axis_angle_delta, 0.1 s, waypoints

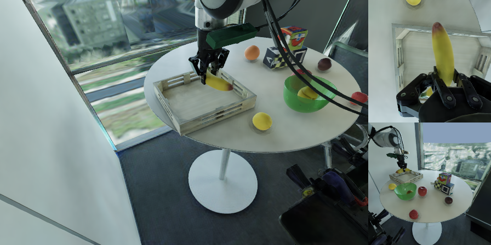R 610 249 116, -1 3 -100, -6 100 3, 36. Camera 152 530 448, 66 -25 -71, -43 -90 -8

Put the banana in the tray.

position: 2.5 7.7 -5.0; rotation: -0.11 -0.07 0.99 12.7; gripper: 0.0
